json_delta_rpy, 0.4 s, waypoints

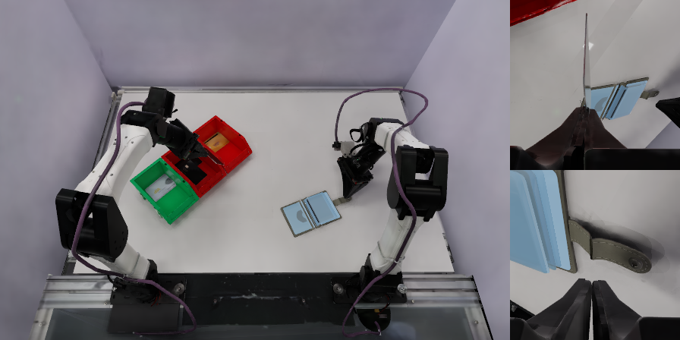R 282 -277 46, -16 37 -92, 32 -86 -40, 0. L 345 158 184, 36 -39 -85, 58 -62 53, 0. Camera -166 12 948, 51 0 -86, 0 -100 0

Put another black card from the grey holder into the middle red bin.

{"right": {"position": {"x": 0.8, "y": 2.7, "z": 7.3}, "rotation": {"roll": 0.6, "pitch": 0.1, "yaw": 0.7}}, "left": {"position": {"x": 19.1, "y": 43.3, "z": -15.9}, "rotation": {"roll": 4.9, "pitch": 6.2, "yaw": 1.1}, "grip": 0.00}}
